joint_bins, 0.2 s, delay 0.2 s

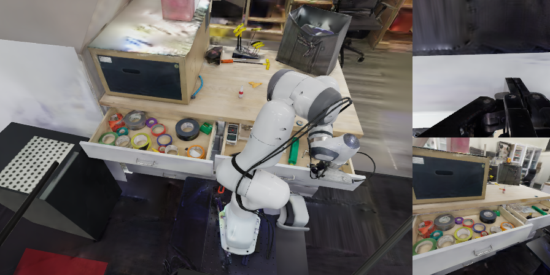R joints -20 20 -30 -143 49 159 -92, 274 -382 -58, 13 -1 -99, 6 100 0, 0. Camera -397 102 973, 63 9 -77, 14 -99 0

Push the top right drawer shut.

123 136 140 143 146 128 120 0
